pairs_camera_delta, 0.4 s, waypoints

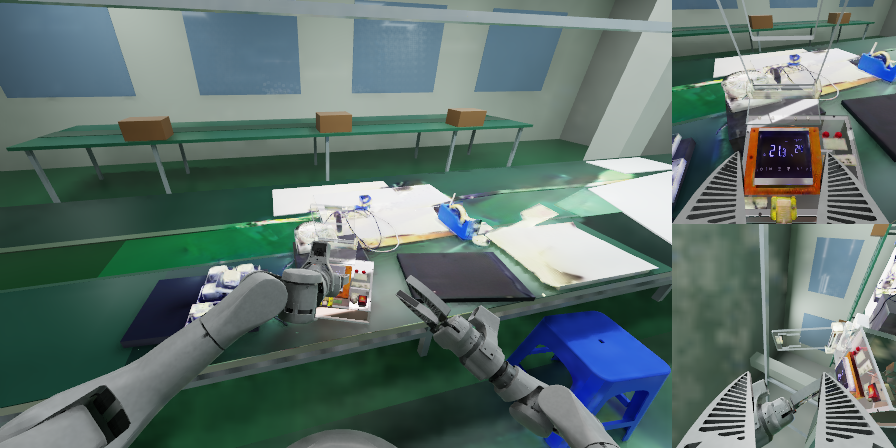R 175 161 672, -70 -62 36, -4 54 84, 89. L -24 151 798, 11 10 99, 99 10 -12, 104. Base. Camera 685, 1 -87 -50

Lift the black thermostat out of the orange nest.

R: position x=+0 y=+0 z=+0 rotation rx=+0.0 ry=+0.1 rz=-0.1 grip=+1 | L: position x=+6 y=+6 z=+43 rotation rx=+0.1 ry=+0.3 rz=-0.6 grip=+2 | base forward=+0 left=+0 turn_left=+0.0
